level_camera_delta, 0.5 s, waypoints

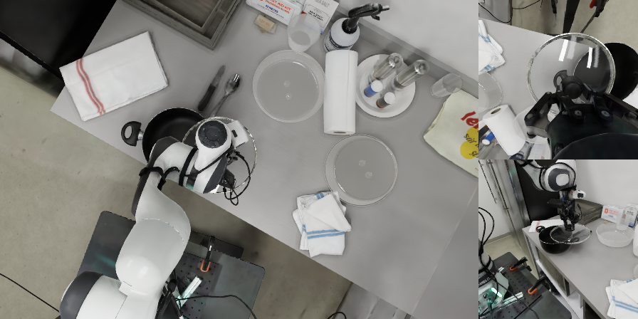R -57 1343 120, -1 100 -6, -96 1 29, 46. Camera 1544, 1 100 8, 100 -1 0

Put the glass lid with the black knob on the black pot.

R381502530507499499460
